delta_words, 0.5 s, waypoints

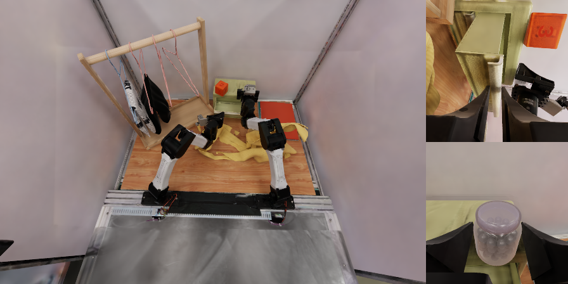R 220 755 834, 18 -23 96, 98 -4 -19, 76. L 50 827 697, 16 10 98, 3 -100 9, 16. Camera 954, -1 86 51, 100 1 0

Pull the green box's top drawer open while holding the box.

R up 15 tipaway 2 tipleft 1 open 1 L right 0 close 16
